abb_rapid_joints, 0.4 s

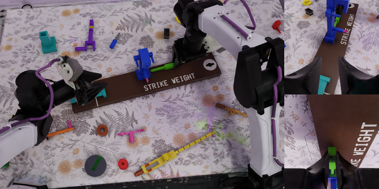R joints 18 131 111 -70 0 97, 416 -129 45, 1 1 -100, -98 -19 -1, 12. L joints -11 80 26 43 50 8, 318 119 145, 49 -87 -11, -87 -49 1, 28. Camera -47 19 813, 42 -2 -91, -7 -100 -1
T_ROB_R: MoveAbsJ [18.2,130.6,111.0,-70.0,-0.3,97.2], vmax, fine, tool0;
T_ROB_R: g_MoveTo 11.7;
T_ROB_L: MoveAbsJ [-11.3,80.1,26.3,42.8,49.6,7.7], vmax, fine, tool0;
T_ROB_L: g_MoveTo 28.0;

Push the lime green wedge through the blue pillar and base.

T_ROB_R: MoveAbsJ [18.4,130.4,110.0,-69.4,-0.2,97.0], vmax, fine, tool0;
T_ROB_R: g_MoveTo 0.0;
T_ROB_L: g_MoveTo 28.6;
